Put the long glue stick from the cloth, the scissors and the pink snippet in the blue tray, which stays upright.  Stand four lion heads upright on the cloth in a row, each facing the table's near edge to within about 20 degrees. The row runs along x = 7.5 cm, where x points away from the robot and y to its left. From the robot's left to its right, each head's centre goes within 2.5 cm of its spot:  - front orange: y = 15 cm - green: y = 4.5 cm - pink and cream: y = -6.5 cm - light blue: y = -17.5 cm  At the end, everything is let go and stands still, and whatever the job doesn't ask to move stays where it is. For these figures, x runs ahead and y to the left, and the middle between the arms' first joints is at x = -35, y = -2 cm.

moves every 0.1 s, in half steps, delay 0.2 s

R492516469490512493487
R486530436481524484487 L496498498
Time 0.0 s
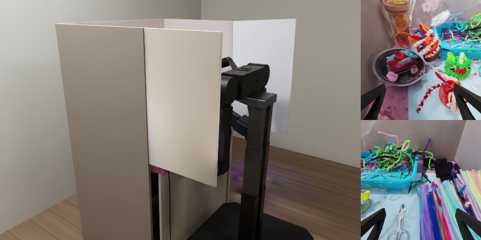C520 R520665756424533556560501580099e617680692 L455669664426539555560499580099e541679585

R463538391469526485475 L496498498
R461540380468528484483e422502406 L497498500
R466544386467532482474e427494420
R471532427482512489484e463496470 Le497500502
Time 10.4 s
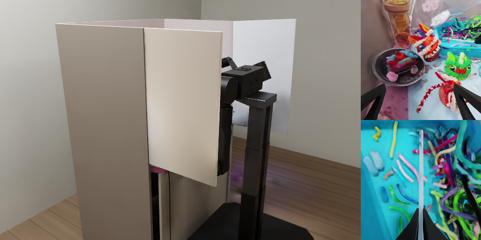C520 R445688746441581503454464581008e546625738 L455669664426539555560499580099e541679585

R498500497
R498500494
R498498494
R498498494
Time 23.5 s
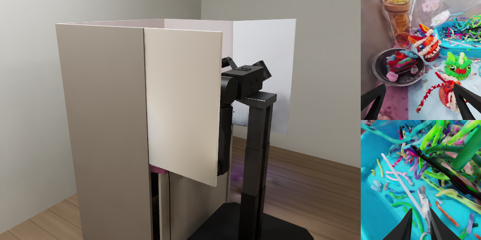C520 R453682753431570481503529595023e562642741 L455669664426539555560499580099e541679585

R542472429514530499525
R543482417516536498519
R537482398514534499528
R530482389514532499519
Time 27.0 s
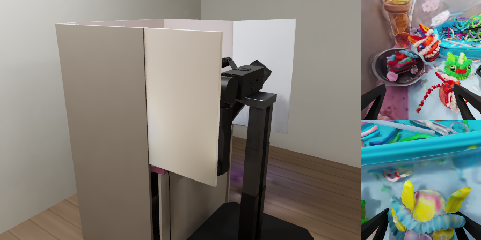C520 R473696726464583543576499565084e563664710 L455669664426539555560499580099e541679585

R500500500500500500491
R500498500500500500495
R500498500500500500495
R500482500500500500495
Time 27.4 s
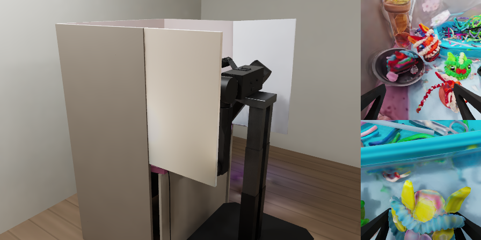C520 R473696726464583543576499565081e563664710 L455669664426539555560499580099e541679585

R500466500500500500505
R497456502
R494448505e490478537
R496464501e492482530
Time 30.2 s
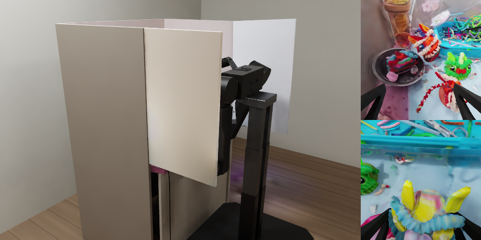C520 R486687727448583521552511585081e582676698 L455669664426539555560499580099e541679585

R588506530506498498500e551518441
R586506526506498498500e546514444
R585508525506500498500e543510447
R580510521506502495500e537508453
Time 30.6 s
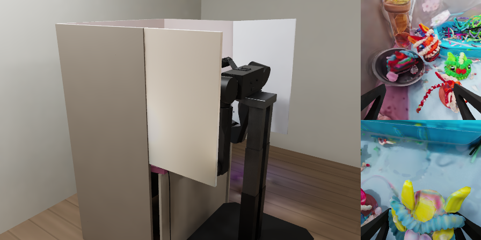C520 R502688733447582522547506588081e593679689 L455669664426539555560499580099e541679585

R568508515505504494500e528504460
R549506509e519502469
R530504503502502499500e511500477
R514504499e504500485
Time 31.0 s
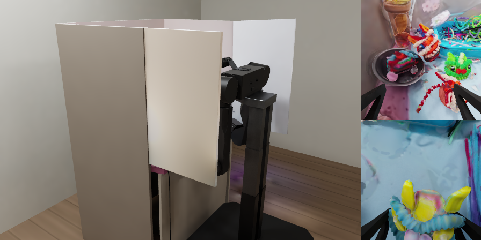C520 R515689737450583526546500589081e599681683 L455669664426539555560499580099e541679585

R508504497
R503502498
R503502498
R502504496
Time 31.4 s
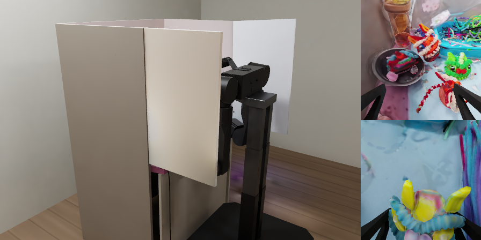C520 R517689737451583527546499589081e600681681 L455669664426539555560499580099e541679585

R502502496
R503504498
R504502499
hold
hold
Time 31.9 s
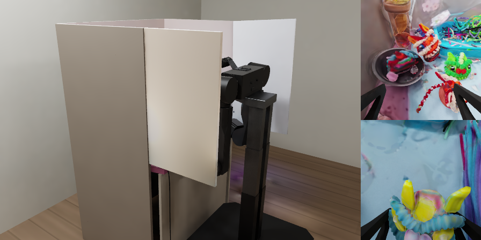C520 R517689737451583527547499588081e600681681 L455669664426539555560499580099e541679585

hold
R500512500
R500520500
R502526499e528502529
R502526499e532502541
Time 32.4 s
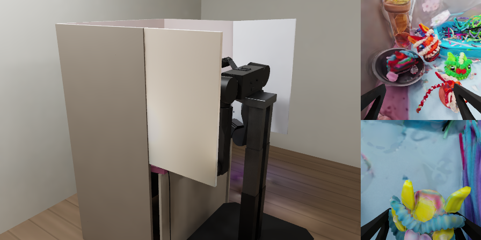C520 R517690737450582528547499588081e601681681 L455669664426539555560499580099e541679585

R500526497501494494500
R500524497
R495522494e521500529
R496520495e526500536
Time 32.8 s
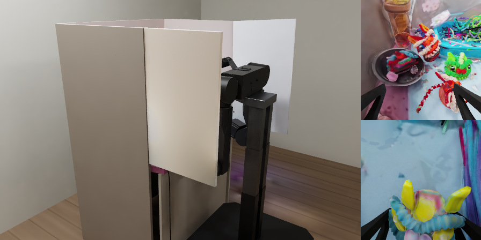C520 R518693737451583528548499588081e605681685 L455669664426539555560499580099e541679585

R502518499502494496519
R502512499499498498519
R498510494499496498513
R499510496
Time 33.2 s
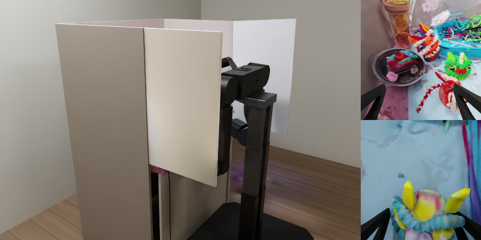C520 R517694737450582528548499588097e607681688 L455669664426539555560499580099e541679585

R499510496
R502508499
R502504499
hold
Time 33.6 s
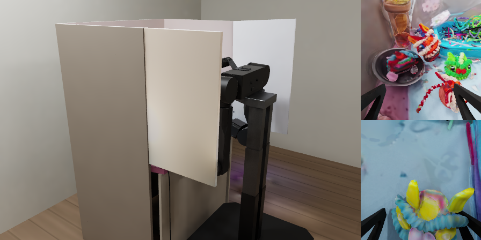C520 R517695736451583527547500588098e608681688 L455669664426539555560499580099e541679585

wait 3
R511468495501500504500
R522436489503500508500
R511412475508494514500
R490406463509484516500e510498525
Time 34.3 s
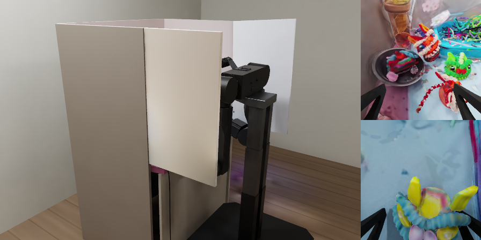C520 R519693735450583525546501589098e609681689 L455669664426539555560499580099e541679585

R453434443505470514500e493496545
R428458439508460511500
R408468436505458511500
R403476432503456510500
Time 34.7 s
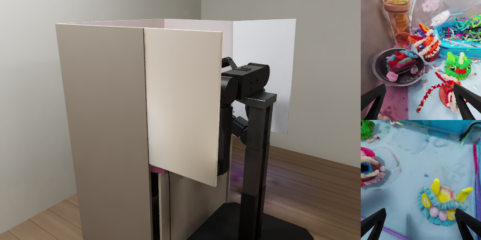C520 R513681724440578517529501596098e609681693 L455669664426539555560499580099e541679585

R408482431501458509500e439486552
R409484430500462507500e435482553
R419492443505462506500
R431502456505464504500
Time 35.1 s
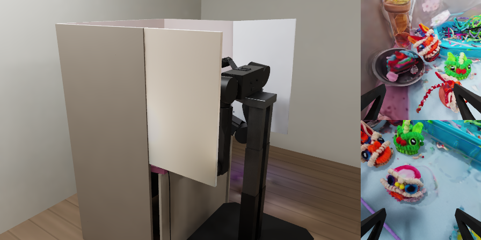C520 R496678708432574498499502600098e599679700 L455669664426539555560499580099e541679585

R457516479504470492500
R475520496504472485500
R485510511506486491500e478478551
R491500514506498498500e489486533
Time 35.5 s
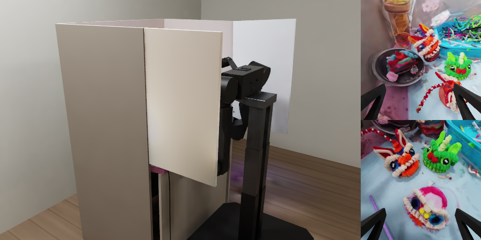C520 R487681700437575482474502597098e591676708 L455669664426539555560499580099e541679585

R496494505
R493490500
R493490500
R493490500
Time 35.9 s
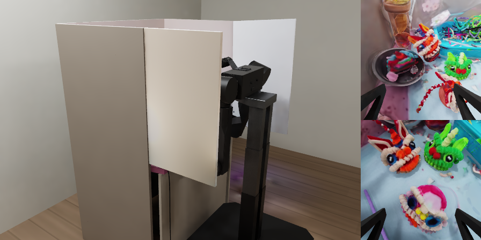C520 R487682702439577483473500596098e590674713 L455669664426539555560499580099e541679585

R493490500
R494490502
R497494502
hold
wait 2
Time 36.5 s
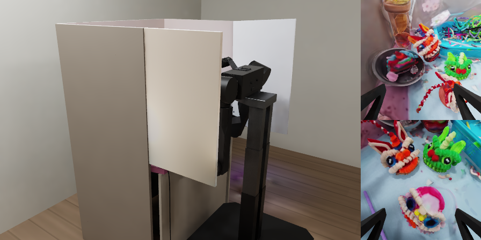C520 R486681702438577483473499596098e589673713 L455669664426539555560499580099e541679585

R497520500501500492500
R494538502503500483500
R493536500504500485500
R489530495503502488500
R491528491502502489500e484490512
R490530490502500489500e483488517
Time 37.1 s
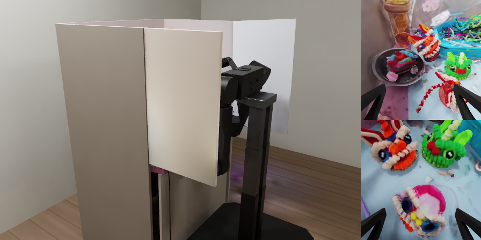C520 R485687703445582486474499597098e586673714 L455669664426539555560499580099e541679585

R495526496503498490500
R500524507503500490500
R501522504501502492500
R497520502501502492500
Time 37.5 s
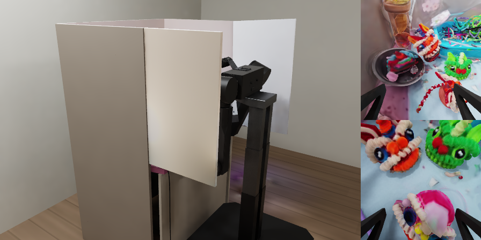C520 R483691701449585486474500596098e583671715 L455669664426539555560499580099e541679585

R496520501501500492500e489490515
R496520501502500493500e489488518
R497512500
R504512509502502496495
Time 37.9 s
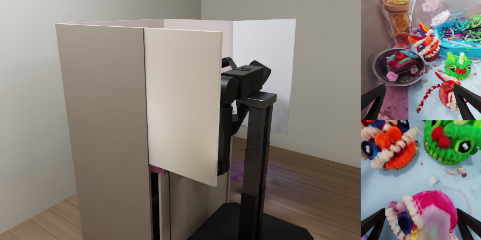C520 R482693700453587487474500596098e582670716 L455669664426539555560499580099e541679585

R505510506500502497495
R504508505500500497491
R505508506500500497491
R505506506500500497491
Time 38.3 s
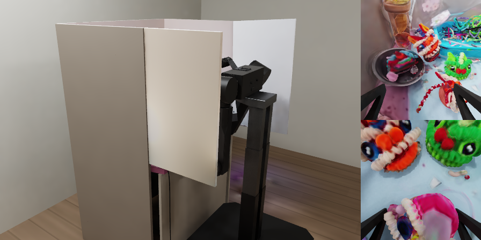C520 R482694700454588487474500597092e581670717 L455669664426539555560499580099e541679585

R504506505502500499491
R502504503502500499495
R504506502500500497495
R503504500499500498495
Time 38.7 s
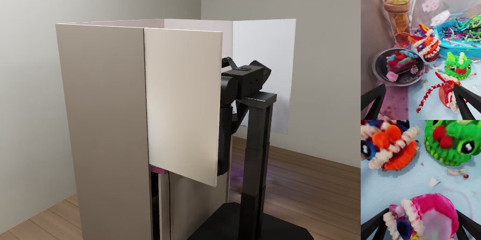C520 R482694701454588488474500597087e581669717 L455669664426539555560499580099e541679585

R501504502500500500505
hold
R503504500
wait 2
R508478504500502500500
R513452511500506500500
R530454525500512503500
R540464535499516508500
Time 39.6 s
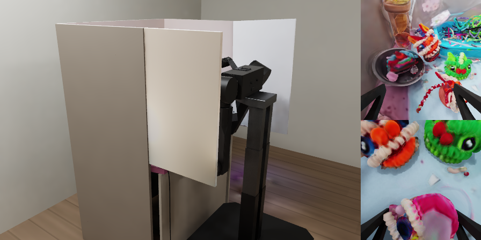C520 R484693702458590489475500597087e583670718 L455669664426539555560499580099e541679585

R552484534499516506500e558506522
R545492524498512504500e548500525
R529492516501504504500
R518498501499504506500
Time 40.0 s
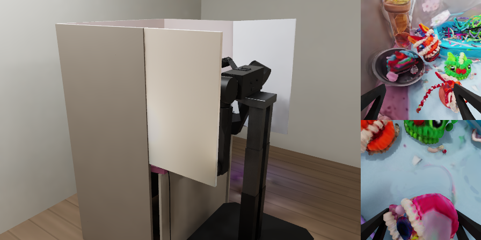C520 R493691711456590495487499599087e590670721 L455669664426539555560499580099e541679585

R518506497498504504500
R517504500497504502500e523500508
R513498508498506504500e517494517
R506500501
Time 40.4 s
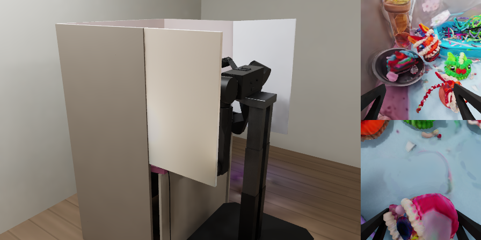C520 R497693712456589495491500600087e594670723 L455669664426539555560499580099e541679585

R497500490
R496504488
R499508488
R500508490e501496509
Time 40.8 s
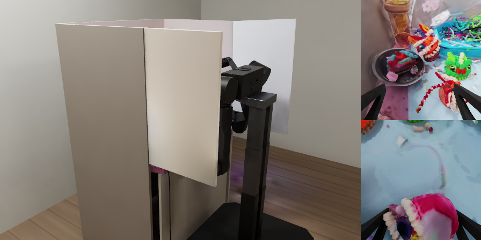C520 R497694714454589496492500600087e597669725 L455669664426539555560499580099e541679585

R502506489500500500514e501496509
R503504490502498499513
R501500492500498500509
R499496496
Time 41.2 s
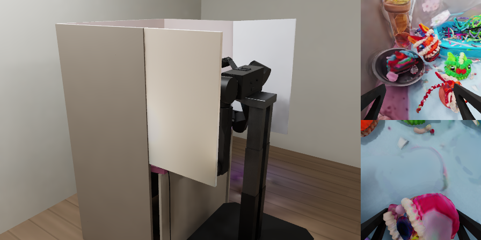C520 R497695713453588496491500600098e597669727 L455669664426539555560499580099e541679585

R499496496
R499496496
R499496496
R499498496
R499500496
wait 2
R513466498498500511500 L510506520497480492500
R526432501497500522500 L521514539494460482500
R537410520500510530500 L545510581504460475500
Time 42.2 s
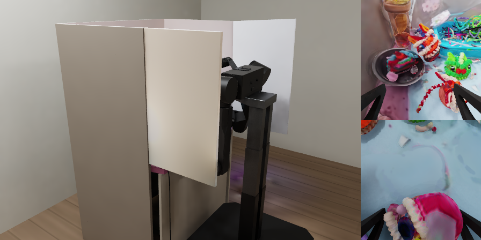C520 R498694712452588496491500600098e599669727 L453671660422542546552503585099e543680591

R539408543502520530500 L540510585501460477500e516498634
R523440528503512520500e538496507 L519512550501478484500e481496556
R522456543503524515500 L520518557496484488500
R512474536503522508500e514500499 L509516526494484492500e486494535
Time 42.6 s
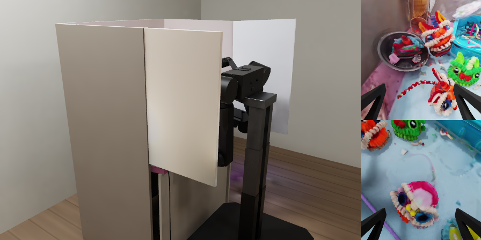C520 R505680716438579499498500600098e607670727 L461672673419553526528495596099e549681611

R508484514501508504500e509500499 L513514538503498490500e476496515
R513476535502520506500 L514510539496484491500
R512478536502522506500e509502496 L505512521494482492500e478492534
R506484515501508504500e508502497 L511510542501500492500e470494517
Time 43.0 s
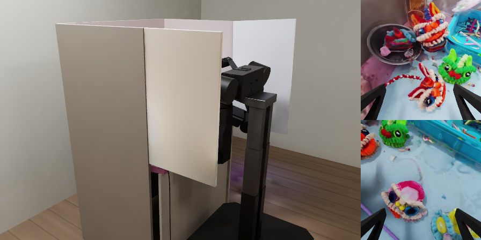C520 R506677723436576510513498599098e610670726 L462674674419557511512499599099e545680617

R500494500e502500499 L502502516497506502500e463500483
R512480533500522507500 L498516507492480493500
R513480535500522507500e509504491 L499514513494482492500e474490532
R506486515499508506500e506502498 L507508537501498492500e467492519
